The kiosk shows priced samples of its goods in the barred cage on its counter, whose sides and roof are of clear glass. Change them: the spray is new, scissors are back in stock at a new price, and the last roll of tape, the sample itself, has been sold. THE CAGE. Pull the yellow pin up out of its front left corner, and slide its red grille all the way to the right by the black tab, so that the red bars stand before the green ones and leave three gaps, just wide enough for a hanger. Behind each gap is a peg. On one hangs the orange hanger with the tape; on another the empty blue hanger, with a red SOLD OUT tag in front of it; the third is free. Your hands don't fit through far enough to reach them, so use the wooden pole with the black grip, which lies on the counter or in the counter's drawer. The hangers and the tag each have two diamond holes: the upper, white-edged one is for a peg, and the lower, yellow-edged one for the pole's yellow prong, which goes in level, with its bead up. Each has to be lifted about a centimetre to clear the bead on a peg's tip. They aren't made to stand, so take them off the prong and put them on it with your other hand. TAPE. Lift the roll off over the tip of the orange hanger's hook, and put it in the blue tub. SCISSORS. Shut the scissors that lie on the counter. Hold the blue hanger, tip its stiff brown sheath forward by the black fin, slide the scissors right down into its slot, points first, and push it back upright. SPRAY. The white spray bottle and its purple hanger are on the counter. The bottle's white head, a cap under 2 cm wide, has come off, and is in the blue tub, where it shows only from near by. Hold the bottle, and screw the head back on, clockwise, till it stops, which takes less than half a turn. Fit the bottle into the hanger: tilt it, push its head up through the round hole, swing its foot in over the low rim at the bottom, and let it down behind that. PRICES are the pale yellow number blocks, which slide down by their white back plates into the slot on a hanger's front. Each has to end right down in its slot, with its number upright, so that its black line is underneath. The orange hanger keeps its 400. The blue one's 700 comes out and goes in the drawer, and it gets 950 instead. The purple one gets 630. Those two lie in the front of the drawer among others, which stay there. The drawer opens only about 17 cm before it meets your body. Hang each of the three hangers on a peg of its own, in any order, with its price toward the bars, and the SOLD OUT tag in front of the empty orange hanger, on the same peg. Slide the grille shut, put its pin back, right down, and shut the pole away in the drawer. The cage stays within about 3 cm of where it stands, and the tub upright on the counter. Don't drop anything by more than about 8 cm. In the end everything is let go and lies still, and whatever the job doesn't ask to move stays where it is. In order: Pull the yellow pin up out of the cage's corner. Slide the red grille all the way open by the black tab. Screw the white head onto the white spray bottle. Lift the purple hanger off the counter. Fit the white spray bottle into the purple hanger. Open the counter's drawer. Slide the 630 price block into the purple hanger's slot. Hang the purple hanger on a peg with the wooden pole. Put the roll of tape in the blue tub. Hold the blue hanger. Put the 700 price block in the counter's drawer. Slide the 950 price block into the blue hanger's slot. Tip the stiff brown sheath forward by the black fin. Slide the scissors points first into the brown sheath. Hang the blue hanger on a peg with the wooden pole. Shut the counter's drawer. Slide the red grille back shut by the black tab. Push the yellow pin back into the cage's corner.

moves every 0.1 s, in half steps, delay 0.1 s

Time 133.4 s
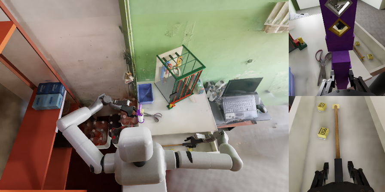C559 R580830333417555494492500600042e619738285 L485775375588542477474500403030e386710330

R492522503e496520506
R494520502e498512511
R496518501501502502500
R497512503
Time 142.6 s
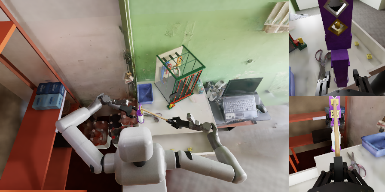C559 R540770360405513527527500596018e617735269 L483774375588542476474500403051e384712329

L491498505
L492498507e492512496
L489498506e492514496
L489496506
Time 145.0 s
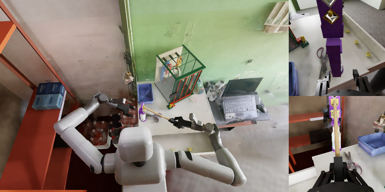C559 R546768360406513531531499595018e616736265 L478772376588542477474500403051e382713327

R530496500497508499490
R523496499498506501490
R523496501500508500490
R527496499498508501490
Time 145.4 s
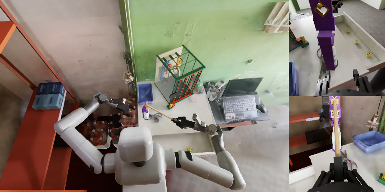C559 R550767361407513536536499593018e614737261 L478772376588542477474500403051e382713327

R529494499498508501490
R529494499500508500490
R529494499500508500490
R530494500497508499490
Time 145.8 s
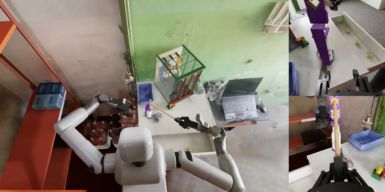C559 R556765360409513540540499591018e612738257 L478772376588542477474500403051e382713327

R527494499497508499490
R527494497498508501490e487512481
R528494497498508501490e487512481
R530490500500510500490
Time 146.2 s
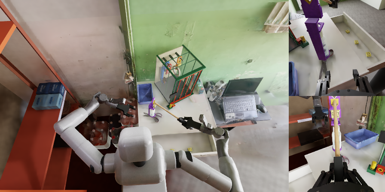C559 R562763360412513545546500589018e610739253 L478772376588542477474500403051e382713327

R530490500500508500490
R529492499500508500490
R529494499500508500490
R528494497498508501490
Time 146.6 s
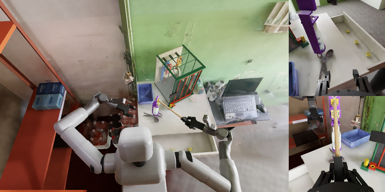C559 R567761360414513549550499587018e609740251 L478772376588542477474500403051e382713327

R525496498498508501490
R525496498498508501490
R528494497498508501490
R531492498498508501490
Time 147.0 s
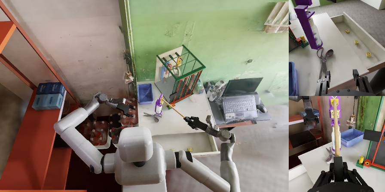C559 R571759360417513554554499584018e607741248 L478772376588542477474500403051e382713327

R531494498499508498490
R529494499499508498490
R531494498498508501490
R530494496498508501490
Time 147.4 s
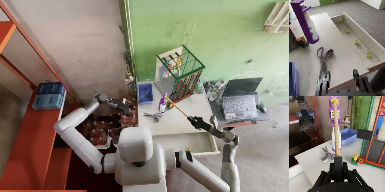C559 R577757360420513558558499581018e606741246 L478772376588542477474500403051e382713327

R525496498498508501490
R525498500498508501490
R530498500498510501490
R532498500498510501490
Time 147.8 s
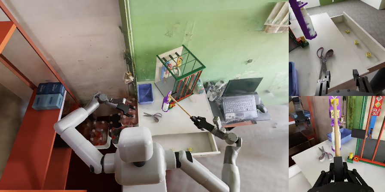C559 R583756360423513563563499578018e605741245 L478772376588542477474500403051e382713327

R532498500500510500490
R532498500500510500490
R532498502498510501490
R532496502498510501490
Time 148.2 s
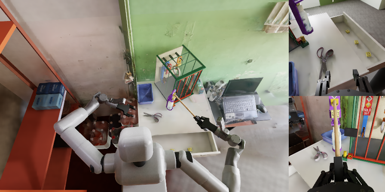C559 R589755360427513567568499574018e604741243 L478772376588542477474500403051e382713327

R525498500498508501490e494510494
R526502502498510501490e494512496
R529502505500510500490
R532504508500512500490
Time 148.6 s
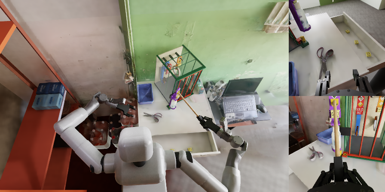C559 R594755360431513571572500570018e603742243 L478772376588542477474500403051e382713327

R532506508499512498490
R530506507499510498490
R532504506500510500490
R532504506498512501490
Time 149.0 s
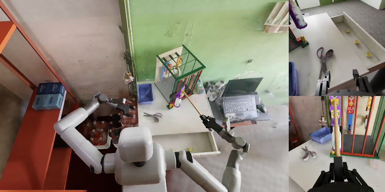C559 R600755362436514576576499564018e603743242 L478772376588542477474500403051e382713327

R523504505498508501490
R518506504500508500490
R520510508500508500490
R520510508500508500490
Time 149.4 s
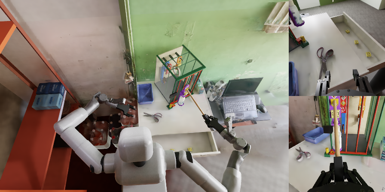C559 R604756363441513580580499560018e603743242 L478772376588542477474500403051e382713327

R520510508498508501490
R517510507498508501490
R515510508500506500490
R515508506500506500490
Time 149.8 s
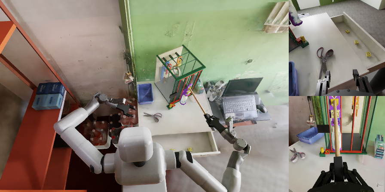C559 R608757365445513583583500555018e603743242 L478772376588542477474500403051e382713327

R512506504
R510506505497504499490
R512508504497504499490
R510506503500504500490
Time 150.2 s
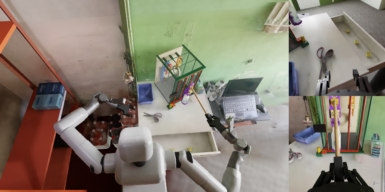C559 R610758366448514584585500553018e603744243 L478772376588542477474500403051e382713327

R510506503
R508506504500504500490
R508506504
R505506503498504501490
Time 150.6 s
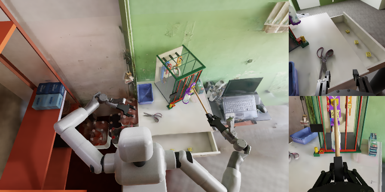C559 R612759366450513586586499551018e603744243 L478772376588542477474500403051e382713327

R508506504
R508506504500504500490
R508508504
R507506502499504498490
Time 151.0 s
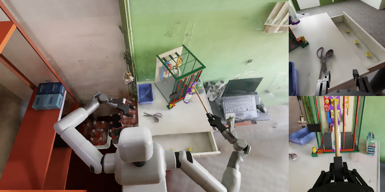C559 R613760367452513587587500549018e603744243 L478772376588542477474500403051e382713327

R510506503
R507506502
R504506501
hold
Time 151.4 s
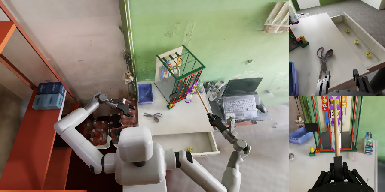C559 R615760368453514587588499547018e603744243 L478772376588542477474500403051e382713327

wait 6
R493500511
R488500521
R484500527501500502490
R484500527
